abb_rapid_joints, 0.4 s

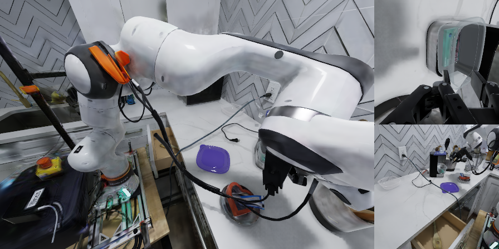R joints -28 20 -22 -92 54 108 -21, 579 -391 174, 54 37 -76, 54 53 65, 34. Camera 157 -478 515, 35 74 -57, 90 -44 -2
MoveAbsJ [-28.4,20.3,-22.3,-92.0,53.6,108.1,-20.5], vmax, fine, tool0;
g_MoveTo 34.2;

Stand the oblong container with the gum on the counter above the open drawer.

MoveAbsJ [-27.4,21.2,-22.0,-92.5,54.3,110.1,-22.1], vmax, fine, tool0;
g_MoveTo 33.7;
